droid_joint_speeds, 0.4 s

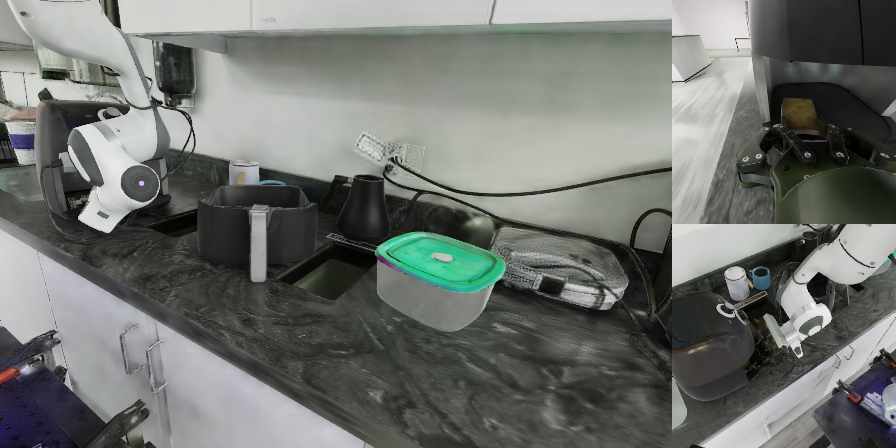R joints 5 24 21 -136 117 129 14, 440 391 42, 19 92 -35, 98 -20 0, 57. Camera 6 -535 336, 83 43 -35, 48 -87 8

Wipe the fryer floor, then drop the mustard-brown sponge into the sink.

[-0.19, -0.26, -0.09, -0.44, 0.24, -0.18, -0.18, 0.81]
